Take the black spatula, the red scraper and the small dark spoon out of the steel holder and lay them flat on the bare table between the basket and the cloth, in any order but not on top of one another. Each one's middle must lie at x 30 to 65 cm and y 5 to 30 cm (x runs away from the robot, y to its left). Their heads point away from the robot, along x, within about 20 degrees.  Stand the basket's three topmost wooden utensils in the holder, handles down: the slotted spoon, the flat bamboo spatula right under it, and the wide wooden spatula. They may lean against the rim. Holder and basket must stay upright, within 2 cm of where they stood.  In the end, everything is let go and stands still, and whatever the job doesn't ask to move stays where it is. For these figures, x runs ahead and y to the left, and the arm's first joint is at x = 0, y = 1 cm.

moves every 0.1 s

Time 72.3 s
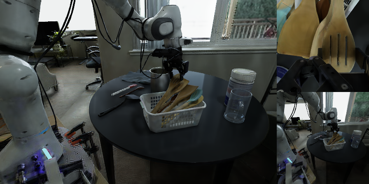C527 R548580443516599501431510572060e441472387

R503436541508500496490
R503433545509500495490
R504434547510500495490
R505435548510501495490
R506439548510501495490
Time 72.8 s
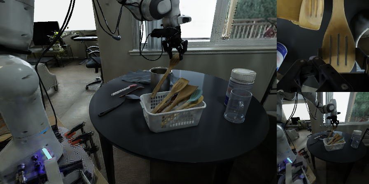C527 R549556458521597512431506572060e437469385

R507442549511501495490
R507449547511501495490
R507454544510501495490
R507463538509501496490
R507469534508501496490
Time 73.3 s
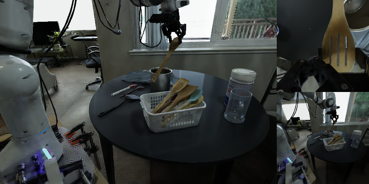C527 R550539472526593524431501572060e436469386

R507479527506502497490
R508486522505502497490
R508493516503502498490
R508497513502501498490
R508498511
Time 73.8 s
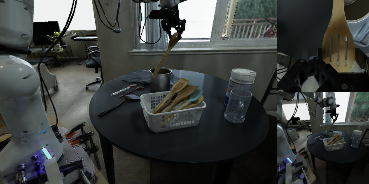C527 R550534476527592527431499572060e436469387

R507499510
R507498510
R506498510
R506499509
R505499507
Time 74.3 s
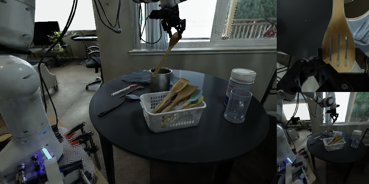C527 R551534478528592528431499573060e437470388

R504500504
R503499502
hold
hold
hold
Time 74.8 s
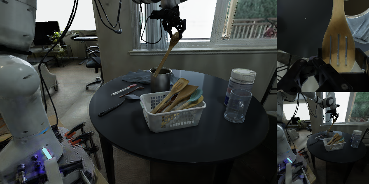C527 R552534479529591528432499573060e437470388

hold
R499500498
R499500498
R499500498
R499500498
R499500498
R499500498
R499500498
R499500498
R499500499
R498500499
R498500499
R499498504501500500490
R500495508503500500490
R502489518505500499490
R503484528507500498490
R505482538509499496490
R507483546510499496490
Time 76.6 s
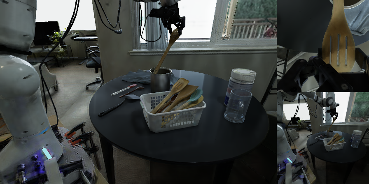C527 R552529485531588535431495573060e437471389

R508492551510498495490
R509501554510498494490
R508516550509497494490
R506527545507496494490
R503537535504496495490
